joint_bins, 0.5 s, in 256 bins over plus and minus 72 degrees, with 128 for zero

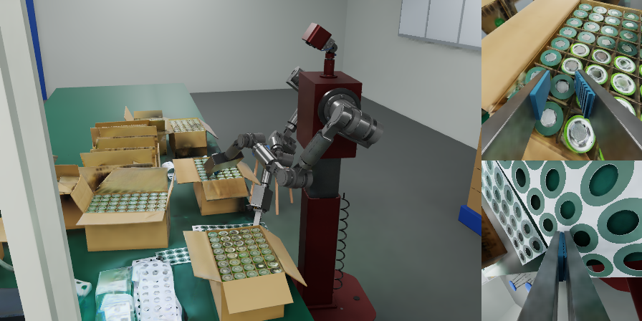R joints 129 -109 2 66 23 -59 -64, 292 114 16, 26 45 -85, -37 -77 -52, 0. L joints -117 -109 153 -77 -9 59 -11, 451 -119 168, 37 -63 -68, -86 -52 2, 29. Camera 527 1774 917, -10 -93 -34, -99 10 0

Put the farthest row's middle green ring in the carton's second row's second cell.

128 128 128 128 128 128 128 0 128 128 128 128 129 128 128 153
